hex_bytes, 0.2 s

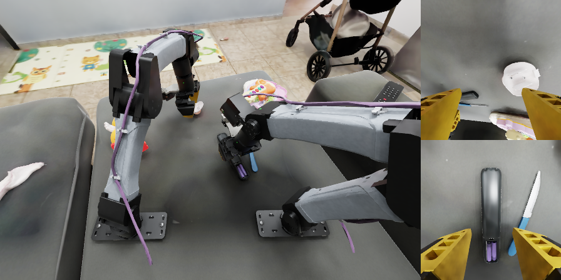R 91 517 326, -11 95 29, 92 0 38, 63. L -64 496 507, 15 97 -18, 9 17 98, 93. Camera 570, 1 81 58, 100 -1 0

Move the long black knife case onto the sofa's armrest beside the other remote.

7C680589A7F57F47F953B800800800800800800000
